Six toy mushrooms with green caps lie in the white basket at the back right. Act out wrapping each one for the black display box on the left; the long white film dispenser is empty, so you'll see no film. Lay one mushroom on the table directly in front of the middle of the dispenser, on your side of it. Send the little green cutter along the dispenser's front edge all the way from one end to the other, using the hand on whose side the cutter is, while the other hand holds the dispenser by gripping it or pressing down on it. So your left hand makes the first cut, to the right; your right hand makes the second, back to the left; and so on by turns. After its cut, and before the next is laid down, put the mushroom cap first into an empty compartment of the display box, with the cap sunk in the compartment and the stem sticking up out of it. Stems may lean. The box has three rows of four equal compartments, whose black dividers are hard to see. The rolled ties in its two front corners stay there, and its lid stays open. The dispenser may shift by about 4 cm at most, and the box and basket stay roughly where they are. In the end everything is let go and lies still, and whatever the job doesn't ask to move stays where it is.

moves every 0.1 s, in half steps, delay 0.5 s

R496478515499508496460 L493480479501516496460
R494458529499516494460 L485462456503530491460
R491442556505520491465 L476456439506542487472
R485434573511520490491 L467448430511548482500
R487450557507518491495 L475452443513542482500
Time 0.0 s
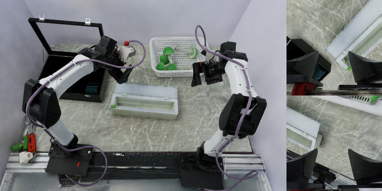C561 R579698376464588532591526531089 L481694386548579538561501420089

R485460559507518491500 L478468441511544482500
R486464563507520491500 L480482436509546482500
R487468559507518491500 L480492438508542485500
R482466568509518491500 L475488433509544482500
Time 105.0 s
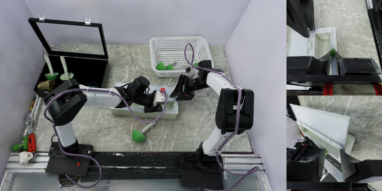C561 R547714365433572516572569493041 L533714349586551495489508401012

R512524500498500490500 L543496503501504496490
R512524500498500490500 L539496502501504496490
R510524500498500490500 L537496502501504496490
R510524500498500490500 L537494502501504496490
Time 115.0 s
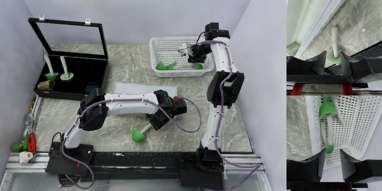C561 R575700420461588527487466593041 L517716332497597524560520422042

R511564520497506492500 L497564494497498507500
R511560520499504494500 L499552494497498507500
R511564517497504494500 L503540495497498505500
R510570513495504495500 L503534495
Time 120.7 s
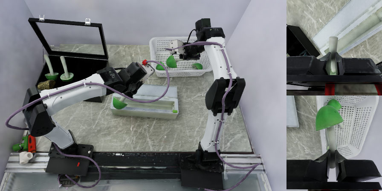C561 R563685411466589530493465594012 L493689363526579555571523433010

R447508462493498519490 L462468567527512478490
R442502454499498520490 L460464567531512477490
R439486457508498523490 L462460567531512477490
R439484457510498525490 L465462562531514477490
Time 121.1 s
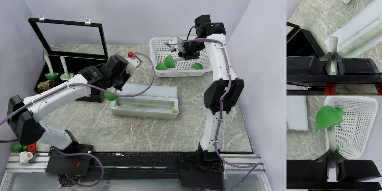C561 R559683406461589523494473596012 L483685372533570564573524436010

R435486458510498527490 L461460563533514477490
R433494458510498527490 L457460563537514476490
R434502456508498525490 L457460561537514476490
R434504452506498523490 L455460560539514476490
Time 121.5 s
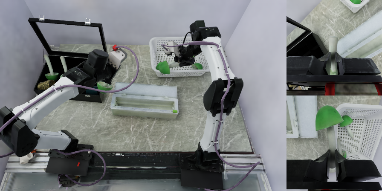C561 R553689399456588514495482598012 L472681380538559571576523439010

R436500451506498525490 L453458560541514475490
R438500451506500525490 L452458556543514477490
R441502447506500525490 L446460553543512479490
R441502445506500523490 L443462551546512481490
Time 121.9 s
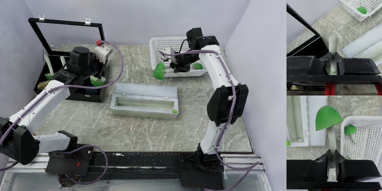C561 R545690390448584514497481598012 L461678387543547577579521442010

R443502444506498523490 L443468550544512481490
R443504444506498523490 L441488548538510482490
R444506442506498525490 L440504544536508482490
R449506447506500523490 L445510537532508485490
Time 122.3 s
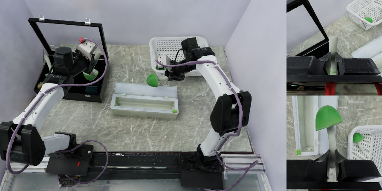C561 R538693380441580513498482598012 L450675395547531583582520446010

R449506443506500523490 L452526532527506490490
R447506444506500525490 L458536527523504492490
R451508449506500523490 L467538521519502495490
R453508447504500524490 L476556514512500496490
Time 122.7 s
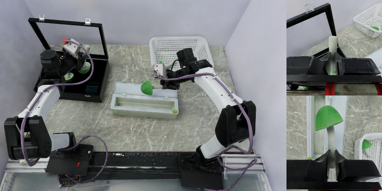C561 R531696370435575512499483599012 L438673401548512587584521451010

R453508447506500525490 L483566511506500497490
R456508450506500523490 L489564506
R455512444506498523490 L491572506500500498490
R455512446508498525490 L492574503500500500490
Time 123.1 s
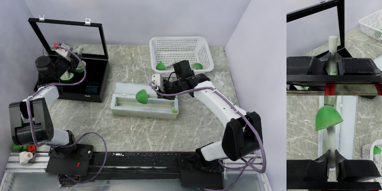C561 R525700359430570511500484599012 L430680405547502588586519453010

R463512459507500521490 L494558503
R466522467511500520490 L494560501500500500490
R469526481513500520490 L494556501
R474524488515500516490 L494544501
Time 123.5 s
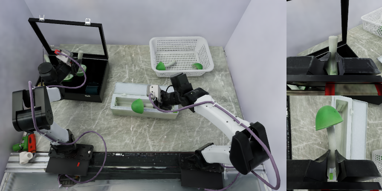C561 R520703348424565510501486599012 L428690406547502588587517454010

R485526496512500510490 L496540499502500500490
R489518508511502506490 L496526499
R495522507509502505490 L496522501
R498530502504502501490 L496526499
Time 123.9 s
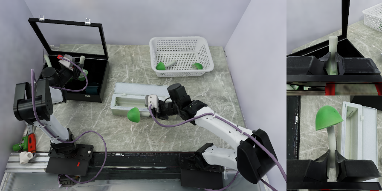C561 R515708338419559508500487599012 L427699406547504588587515453010

R498532500 L496528499498500500490
R498528500504500499490 L495526497
R498524500 L496524499
R498522500504500499490 L496526499
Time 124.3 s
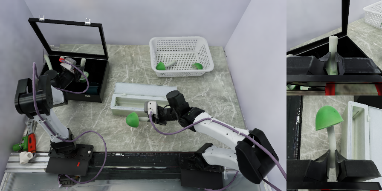C561 R514713335418556507499486599012 L427703406547503588587515453010

R500524500 L496528499
R500526498 L496528499
R498520500 L495526497
R498514502 L495522497
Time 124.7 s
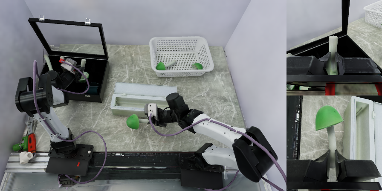C561 R514717334418557507499487599012 L427704407547503588587515453010

R497508507 L495520497
R497508507 L495520497
R497508507 L495520497
R497508505 L497518496
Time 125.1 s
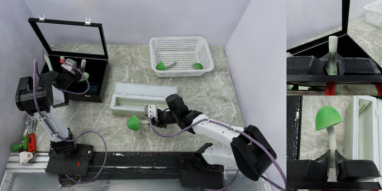C561 R515719334418558506499488599012 L427705407547504588587515453010

R499508504 L500512498
R499504504
R499500504
hold
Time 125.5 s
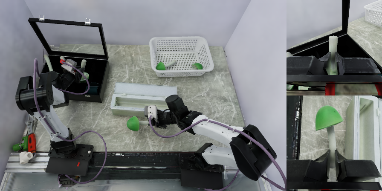C561 R514719334418557506499488599012 L427706407546503589587515454010

hold
hold
L500500500500500500504
L500500500500500500490
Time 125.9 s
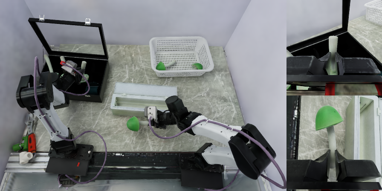C561 R514721334418557507499486599012 L427708406546504588587515454010

R502506498 L500498500500500500535
R502510498 L500498500500500500535
R500510498 L500498500500500500530
R500508500
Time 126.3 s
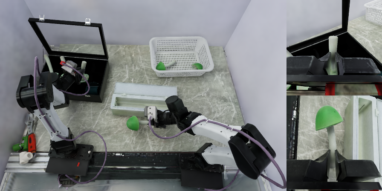C561 R514720334418557508499485599012 L427708406547504588587515453010

R498518502500498500490 L491482483
R498530502 L484466466
R498540500 L478450449
R498536500 L481442444
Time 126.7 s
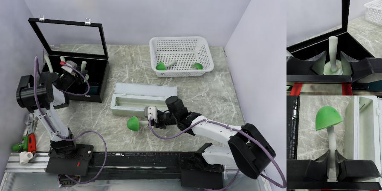C561 R514721334418557508499486599012 L427708406547504588587515453043

R493520505505498503490 L491458453496504499500
R489508510507498505490 L496478460489504496500
R489504510507498505490 L498496464485504494500
R493506507507500505490 L497500468485504494500
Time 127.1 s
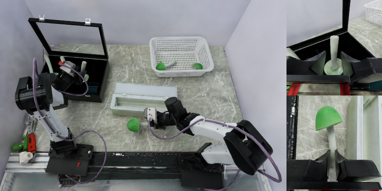C561 R515725334419559507499488599012 L425706404546503589588515454044

R497506505 L499500470487502494500
R497504505 L500502476489502496500
R495502507 L502504477489502496500
R495502507 L501502480489502496500
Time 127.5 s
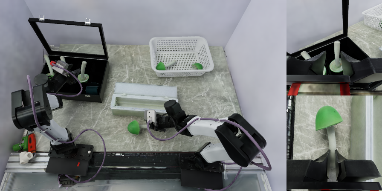C561 R515731333420559506499489599012 L422695398546500589587519455044

R496504503 L499502480489502496500
R498504502 L499500482491502495500
R498504502 L502502486491500497500
L502506489493500497500
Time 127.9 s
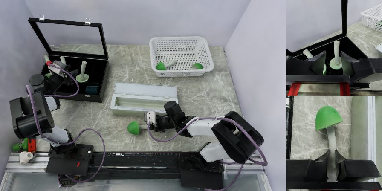C561 R515732333419558507499487599012 L420692395546501589587518454044

L505508493493500497500
L503508493493500497500
L503510493493500497500
L503510495493500497500
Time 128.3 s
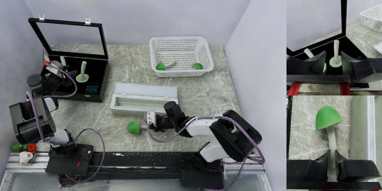C561 R514733334419557507499486599012 L420691393547502588587517454044

L503508495
L501506496
L502504498
hold
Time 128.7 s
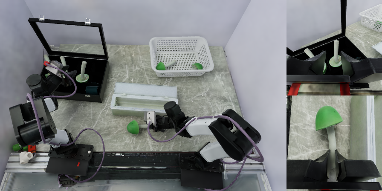C561 R514733334418557508499485599011 L420691392547502588587517454044

hold
hold
hold
R502500500498500498538 L518484497488502498500
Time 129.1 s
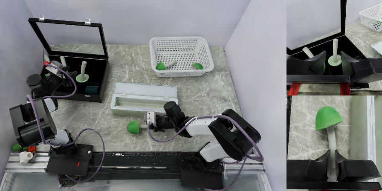C561 R514733334418557508499486599011 L420691392547504588587515453044

R502498498498500498538 L534468495473502496500
R502498498498500498532 L550460494463504494500
L556460497454502493500
R520486483491498493500 L554502494442500489500
R539474465484496486500 L553536488431498487500
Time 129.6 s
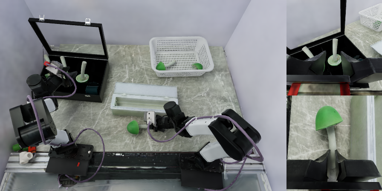C561 R514733334418557508499486599014 L420692391547504588587514453044

R545450465486494488500 L552542482431498489500
R538428472489494494500 L553534479436498490500
R534420483491494497500 L556526481438498492500
R534420484491492497500 L556526481438496490500
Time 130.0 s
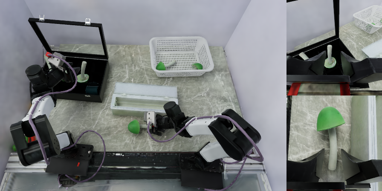C561 R515733334419558507499487599048 L428682391550513585585508448044

R539422492489492496500 L556524481438496490500
R542422497489492496500 L555520479438496490500
R548426509489492494500 L555516479440496491500
R555428514489494494500 L557514479442498491500
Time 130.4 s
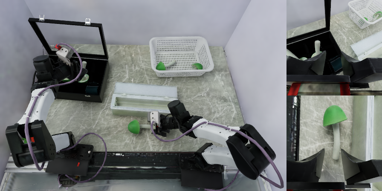C561 R520726330421561505498489599048 L437685388553534578584490447044

R539448502491492495500 L540510484456496493500
R541456504489492494500 L539510480454496493500
R546460507489494494500 L541508477452496493500
R536462510489496496500 L538502486461496494500
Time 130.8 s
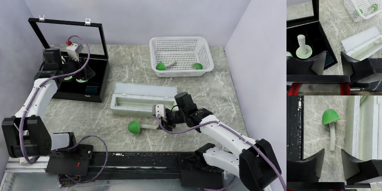C561 R526715333423563505499490600048 L446688385556552565582472451044

R542458524493498497500 L546504481458498492500
R544460521493498497500 L547508476454498491500
R535464517494498499500 L540504484463498494500
R534470525496500501500 L548506480458500492500
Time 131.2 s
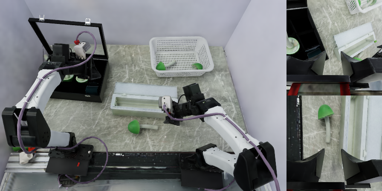C561 R534708337426567505500493600048 L453690381558563551581459458044

R530480522498500500500 L551506474454500491500
R526490524 L562506472447500488500
R523496529500504502500 L568508467443500485500
R509506519 L568510471447502484500
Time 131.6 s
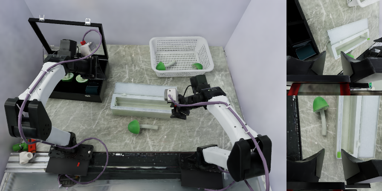C561 R542704344430571505503495600048 L459691378560570538580450467044

R500512512503500506500 L563512478453502485500
R499520506 L553520490468502487500
R498530500501500504500 L544528495476504490500
R497532496 L530536499487502492500
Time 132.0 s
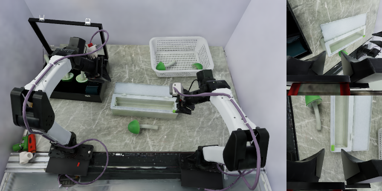C561 R547703348431573507505495600048 L465693375562575523579442478044

R497526496 L525544502491502493500
R497518496497500505500 L519542503495502493500
R497516496 L518538501495502493500
R497514496 L517532503497502492500
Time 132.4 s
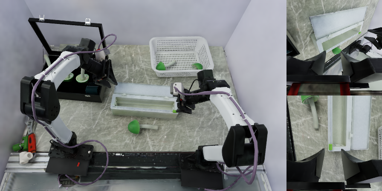C561 R548706350432573508505495600048 L472697372565576507576436489044

R497514494 L516530501497502494500
R497510494 L516526501497502494500
R497510494 L516524501495502495500
R497510494 L516524501495502495500
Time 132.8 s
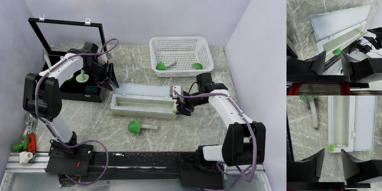C561 R549710350432573507505495600048 L473702371565576504576436492044

R497512492495500505500 L516526499495502495500
R497512492495500505500 L516526497495502495500
R497508494495500505500 L516520497495502495500
R497504494 L516512501495502495500
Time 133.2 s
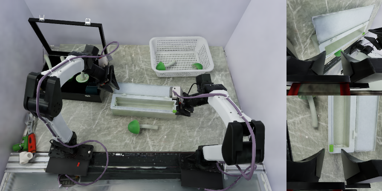C561 R549712350432573507505495600048 L474706371565576504576435492044

R497500494 L516508501495502495500
R497500494 L516506499495502495500
R497500494 L516506499495502495500
R497500494 L516504499497502494500
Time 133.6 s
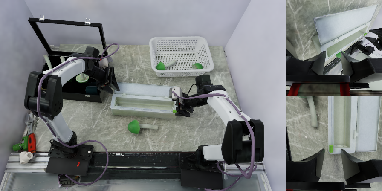C561 R549714350432573507505495600048 L473709371565576503576435492044

R497498492 L514504500497502494500
R497498492 L510500500
R497498494 L504498501
R497498496
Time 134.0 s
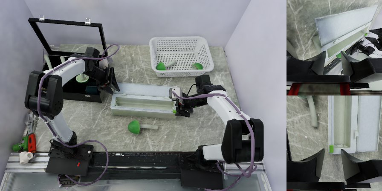C561 R549715350432573507505496600048 L474710371565576503576435492044

hold
hold
hold
R499502496500500498460 L498512500
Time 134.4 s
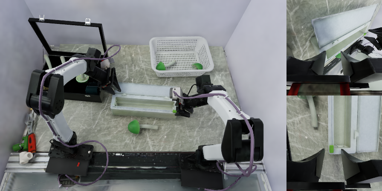C561 R548714349431572507506496600048 L475710370567575501575434493044

R499502494500500498460 L498520500
R499502492500500498470 L498526500
R501500496502500498495 L496524499
R501500496502500498495 L494520499499500504500
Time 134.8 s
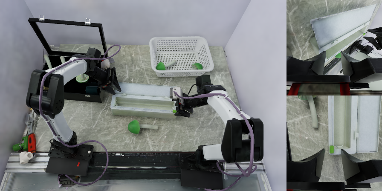C561 R548714349430571506505496600048 L476710370567574501574433493044

L492518499499500506500
R501500496 L488522498500500510500
L485528496500498512500
L483528497498498512500
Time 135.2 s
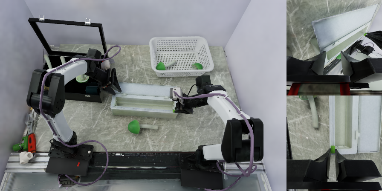C561 R548715349430571506505497600012 L476712371567574501574433493044

L483528497500498512500
L483528497500500512500
L483528497500500512500
L483528497500500512500
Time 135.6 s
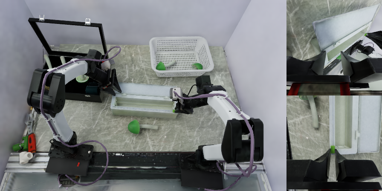C561 R548715349430571506505497600012 L476713371567574501574433493044

L483528497500500512500
L483528497500500512500
L485526496500500512500
L485526496500500510500
L485526496500500512500
L485526496500500512500
L485526496500500510500
L485526496500500510500
L485526496500500512500
L485526496500500510500
L485526496500500510500
R484498515500508502490 L485526496500500512500
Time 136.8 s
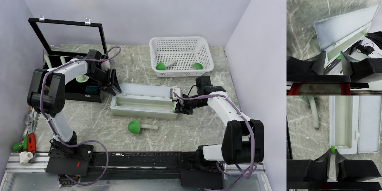C561 R548715348430571506506497600012 L476713371567574501574433493044

R466494530502514502490 L485526496500500512500
R439492536503514506490 L485526496500500510500
R419490537504514510490 L485526496500500510500
R419488539506514513490 L485526496500500512500
R413488538506514515490 L485526496500500512500
R405486539507512517490 L485526496500500512500
R401486540507510519490 L485526496500500512500
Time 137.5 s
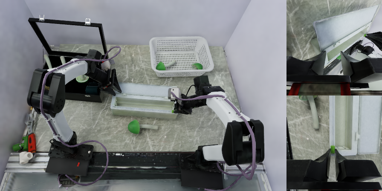C561 R546715349431572506506497600012 L476713371567574501574433493044

R395486539507508521490 L485526496500500512500
R393486537505508521490 L485526496500500512500
R396486537505506519490 L485526496500500512500
R394486535505506517490 L485526496500500512500
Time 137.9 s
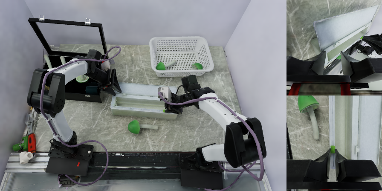C561 R535715349431572507507497600012 L476713371567574501574433493044

R392488533503504518490 L485526496500500512500
R397488530503504516490 L485526496500500512500
R395488529503504516490 L485526496500500512500
R393488527503504516490 L485526496500500512500
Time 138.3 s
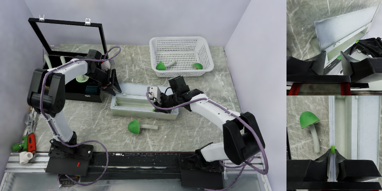C561 R521715350428569508508496600012 L476713371567574501574433493044

R397490526503504516490 L485526496500500512500
R393490525503502516490 L485526496500500512500
R392492523503502516490 L485526496500500512500
R398492520500502514490 L485526496500500512500
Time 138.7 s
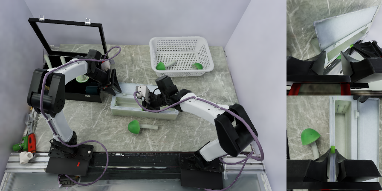C561 R508714351426567507507497600012 L476713371567574501574433493044

R404492519500500514490 L485526496500500512500
R414494518500500512490 L485526496500500512500
R422496516500500512490 L485526496500500512500
R435496514500500512490 L485526496500500512500
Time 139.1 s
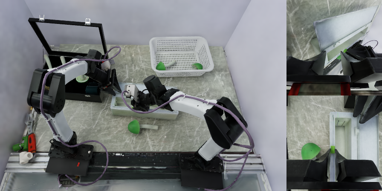C561 R495714352424565507507496600012 L476713371567574501574433493044

R443496513502500512490 L485526496500500512500
R449496510502498512490 L485526496500500512500
R449496510502498510490 L485526496500500512500
R449496510502498510490 L485526496500500512500
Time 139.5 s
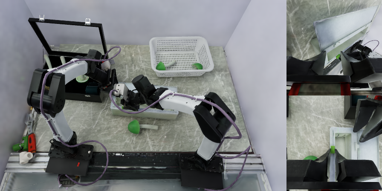C561 R483714353423564507506496600012 L476713371567574501574433493044

R451496510502496510490 L485526496500500512500
R453496508502496510490 L485526496500500512500
R455496507502496510490 L485526496500500512500
R459496507502496510490 L485526496500500512500
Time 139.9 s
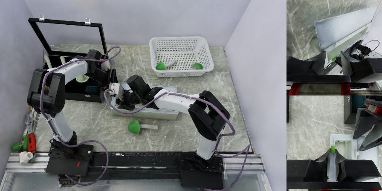C561 R478714353423563507506496600012 L476713371567574501574433493044

R465496508502496510490 L485526496500500512500
R469496507502496510490 L485526496500500512500
R471496507502496510490 L485526496500500512500
R471496507502496510490 L485526496500500512500
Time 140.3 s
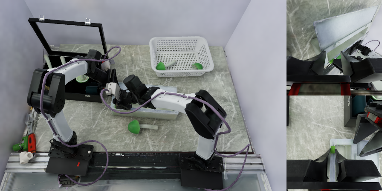C561 R475714353423563507506496600012 L476713371567574501574433493044

R471496507502496510490 L485526496500500512500
R475496506502496510490 L485526496500500512500
R483498505501496508490 L485526496500500512500
R491496506501498506490 L485526496500500512500
